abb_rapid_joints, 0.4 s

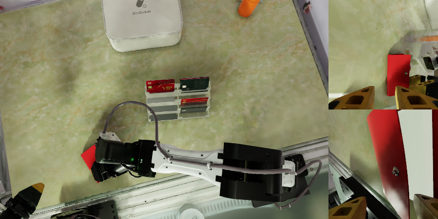R joints 70 124 79 -6 -21 67, 129 211 43, -14 68 -72, 12 -71 -70, 48. L joints 80 90 41 -79 41 66, 124 390 93, 59 -55 -60, 24 -59 77, 21. Camera 144 17 808, 16 -4 -99, -23 -97 0
T_ROB_R: MoveAbsJ [69.6,123.7,78.9,-5.6,-21.0,67.2], vmax, fine, tool0;
T_ROB_R: g_MoveTo 47.5;
T_ROB_L: MoveAbsJ [80.2,90.0,41.0,-79.0,41.5,65.9], vmax, fine, tool0;
T_ROB_L: g_MoveTo 20.9;

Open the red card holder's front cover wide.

T_ROB_R: MoveAbsJ [69.9,123.0,81.1,-8.3,-20.9,67.4], vmax, fine, tool0;
T_ROB_R: g_MoveTo 48.3;
T_ROB_L: g_MoveTo 22.0;
